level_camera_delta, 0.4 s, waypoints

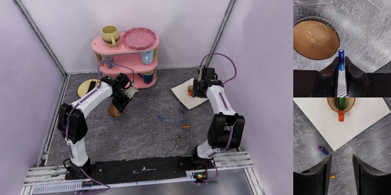R 303 776 556, 5 83 56, 100 0 -10, 39. L -160 801 469, 17 98 8, 66 -6 -75, 9. Camera 925, -1 82 57, 100 1 0

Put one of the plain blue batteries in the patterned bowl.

R500500500500500500501 L462519549501445507491
